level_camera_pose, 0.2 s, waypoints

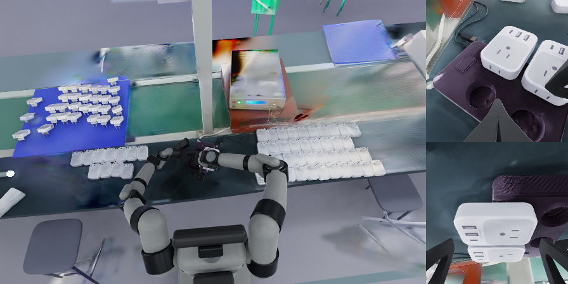R -56 1168 622, 10 93 34, -96 0 28, 89. L -131 1188 683, 83 51 24, 28 0 -96, 0. Camera 1255, -2 84 54, 100 2 0
R486792406510593534404500528089 L467797421583551524528500404000

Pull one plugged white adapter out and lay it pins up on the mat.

R486793406510594534404500528090 L468797421583550525529500404000
